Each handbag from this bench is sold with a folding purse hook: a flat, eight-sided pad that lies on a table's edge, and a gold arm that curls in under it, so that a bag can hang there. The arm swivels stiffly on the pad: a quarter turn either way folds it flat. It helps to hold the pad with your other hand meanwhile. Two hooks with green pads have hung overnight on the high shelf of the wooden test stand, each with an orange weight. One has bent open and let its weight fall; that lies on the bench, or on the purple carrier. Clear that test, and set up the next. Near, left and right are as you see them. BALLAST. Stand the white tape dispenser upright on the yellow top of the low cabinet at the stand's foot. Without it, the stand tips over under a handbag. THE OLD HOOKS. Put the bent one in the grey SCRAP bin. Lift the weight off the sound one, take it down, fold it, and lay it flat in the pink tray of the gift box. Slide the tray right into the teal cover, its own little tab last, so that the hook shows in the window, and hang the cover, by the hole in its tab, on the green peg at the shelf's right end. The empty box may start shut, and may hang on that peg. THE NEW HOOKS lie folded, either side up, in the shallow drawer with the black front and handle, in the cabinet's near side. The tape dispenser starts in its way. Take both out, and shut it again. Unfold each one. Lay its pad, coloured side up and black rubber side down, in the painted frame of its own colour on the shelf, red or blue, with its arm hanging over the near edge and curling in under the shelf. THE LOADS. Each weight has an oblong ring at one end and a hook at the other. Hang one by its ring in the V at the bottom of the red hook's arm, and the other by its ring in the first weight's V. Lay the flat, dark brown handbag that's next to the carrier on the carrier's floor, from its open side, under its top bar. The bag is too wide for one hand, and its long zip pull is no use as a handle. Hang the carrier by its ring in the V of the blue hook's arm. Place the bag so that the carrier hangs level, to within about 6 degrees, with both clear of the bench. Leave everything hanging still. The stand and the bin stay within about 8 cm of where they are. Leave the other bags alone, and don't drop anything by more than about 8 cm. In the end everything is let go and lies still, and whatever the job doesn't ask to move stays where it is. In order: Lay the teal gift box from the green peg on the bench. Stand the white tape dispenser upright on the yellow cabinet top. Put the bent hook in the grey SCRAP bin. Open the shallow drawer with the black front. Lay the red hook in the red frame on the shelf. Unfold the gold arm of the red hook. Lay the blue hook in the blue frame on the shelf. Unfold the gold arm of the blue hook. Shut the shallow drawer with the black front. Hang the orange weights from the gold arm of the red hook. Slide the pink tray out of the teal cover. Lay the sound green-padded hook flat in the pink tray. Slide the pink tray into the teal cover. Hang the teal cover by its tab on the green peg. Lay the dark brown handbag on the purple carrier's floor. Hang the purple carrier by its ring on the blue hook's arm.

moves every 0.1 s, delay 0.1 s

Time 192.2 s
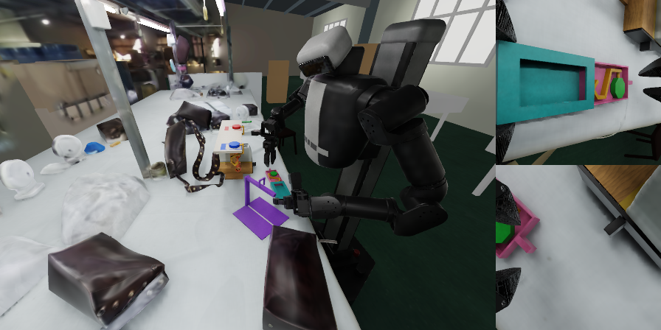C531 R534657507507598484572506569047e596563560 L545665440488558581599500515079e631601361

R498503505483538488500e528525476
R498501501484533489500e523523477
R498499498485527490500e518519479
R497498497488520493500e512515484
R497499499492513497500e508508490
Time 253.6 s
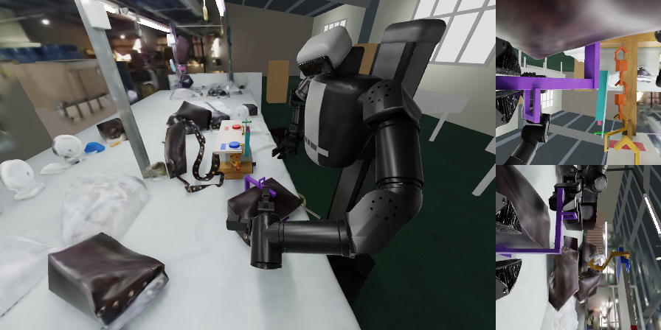C531 R534621470440500420420500560027e585560563 L518622408507502600500400502014e571578325

L498480500
L499479500e500488491
L498479500e500487491
L500482500
L500485500
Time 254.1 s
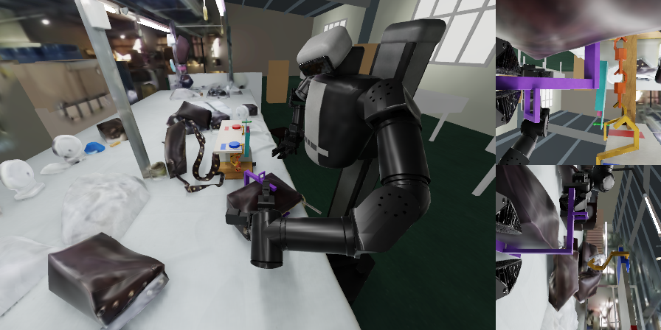C531 R534621470440500420420500560027e585560563 L518614408507501600500400501014e572574322

L500489500
L498493500
L499495500
L499495500
L499495500
L499495500
L499495500
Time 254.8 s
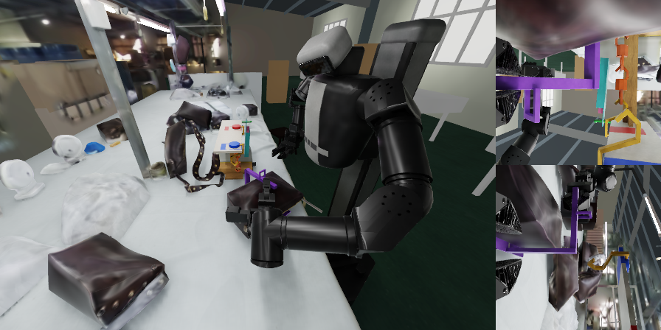C531 R534621470440500420420500560027e585560563 L518612408507501600500400501014e572574321

L499496500
hold
hold
hold
L496500505500494500490
L492500510500487500490
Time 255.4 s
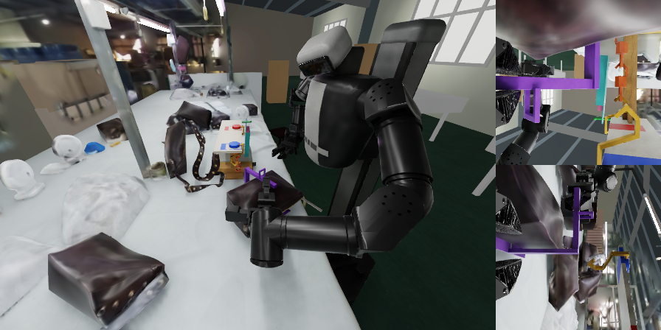C531 R534621470440500420420500560027e585560563 L516611409504500600500400500014e574573320

L495502509500488500490
L498503509500489499490
L494501511500486500490
L496502509500488500490
L498503510500489499490
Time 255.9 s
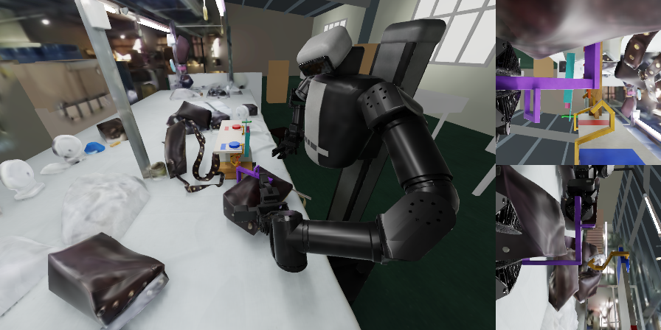C531 R534621470440500420420500560027e585560563 L511611414478500598501400500014e586574317

L494501512500487499490
L497501511500489499490
L498502511500489500490
L495501511500486500490
L497500511500488499490
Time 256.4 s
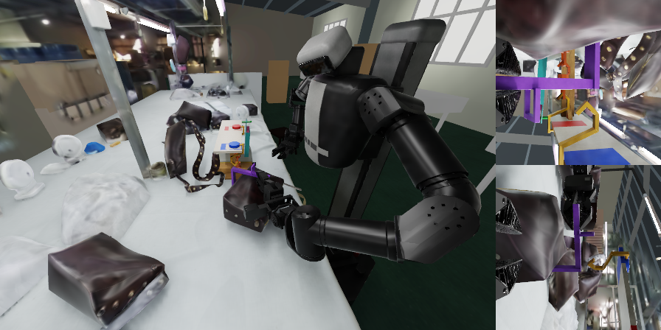C531 R534621470440500420420500560027e585560563 L507611418457500591501400500014e595574316

L500501511500490499490
L496501510500489500490
L497501511500490500490
L500500510500494500490
L500500509500494500490
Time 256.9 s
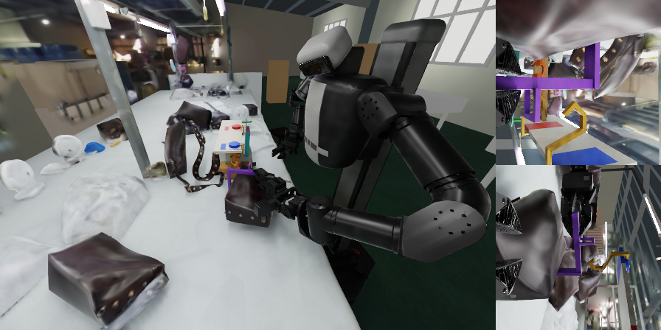C531 R534621470440500420420500560027e585560563 L504611422441500581500400500014e601576317

L498501508500492500490
L499501509501493499490
L501501509500494499490
L500501508500494500490
L501500507500496500490
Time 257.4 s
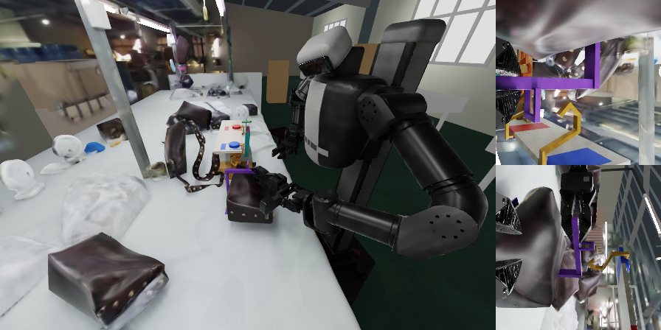C531 R534621470440500420420500560027e585560563 L502611424432500573500400500014e604580320

L501500506
L499499504500498500490
L497499504500497501490
L499499505
L500500505500498500490
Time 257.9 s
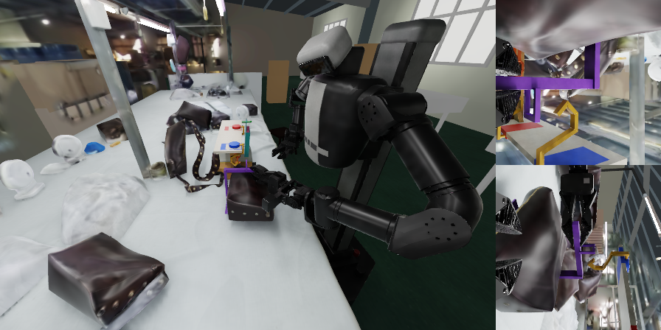C531 R534621470440500420420500560027e585560563 L501610426429500571500400500014e605582322

L499500504
L500500504
L500499503
L498499502
L497498502
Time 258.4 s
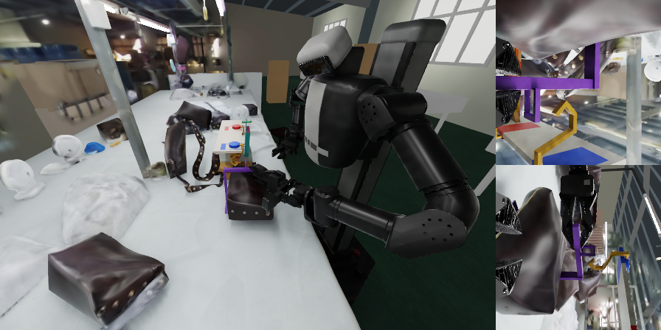C531 R534621470440500420420500560027e585560563 L500610426428500569500400500014e605583323

L497498501
L497498501
L497498501
L498498501
hold
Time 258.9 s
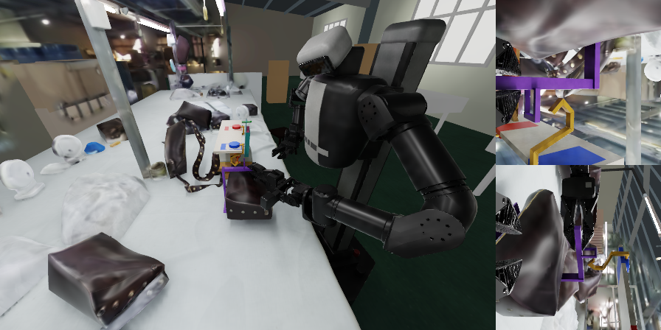C531 R534621470440500420420500560027e585560563 L498609426428500569500400500014e604584323

hold
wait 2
L496498500
L492496499
L491496498
L494497499
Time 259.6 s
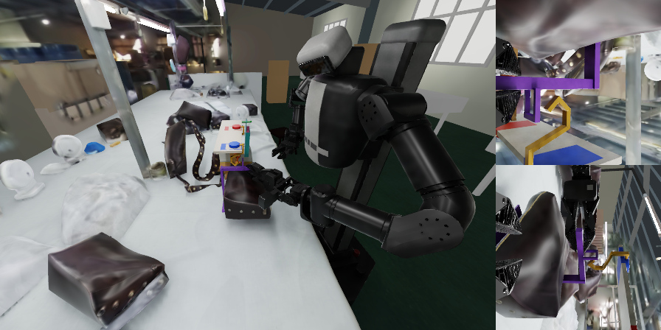C531 R534621470440500420420500560027e585560563 L496608426428500570500400500014e603584323

L494500500
L492500500
L491500499
L492500499
L493500500
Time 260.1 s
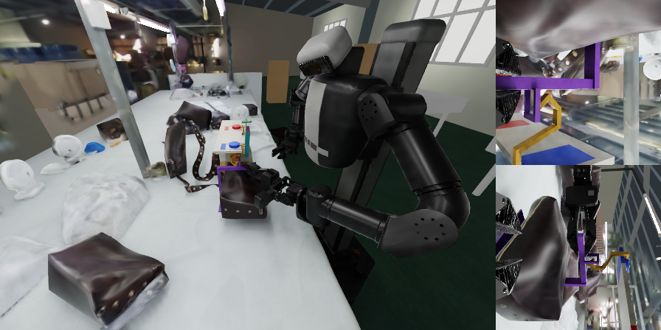C531 R534621470440500420420500560027e585560563 L493608426428500570500400500014e601585324

L493500500
L494500500
L495500499
L495501500
L496501500
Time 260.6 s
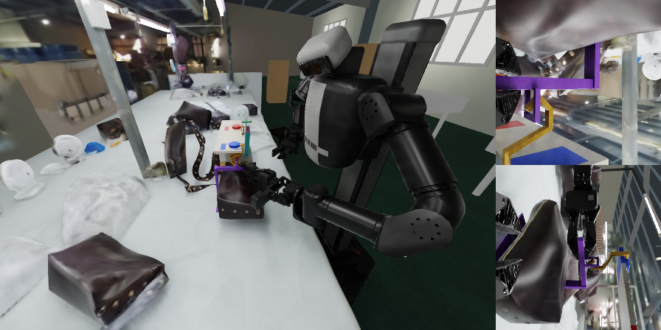C531 R534621470440500420420500560027e585560563 L490608426428500570500400500014e599586324

L497501500
L498502500
L497503500
L498504500
L500504500
